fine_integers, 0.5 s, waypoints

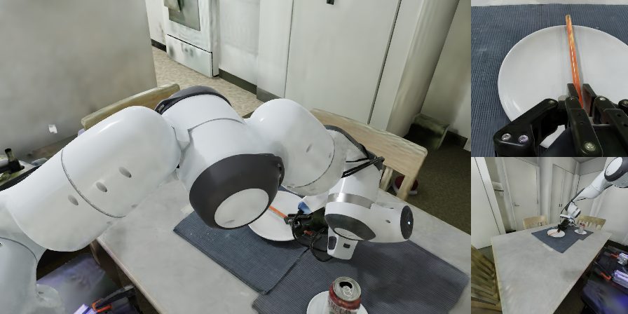R 628 -33 35, 0 82 -58, 100 1 0, 10. Camera 28 -430 783, 56 57 -60, 72 -70 0
62834,-3291,3460,-16378,-16541,-8515,1030

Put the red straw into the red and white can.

62174,-4104,8368,-16566,-17098,-8188,37
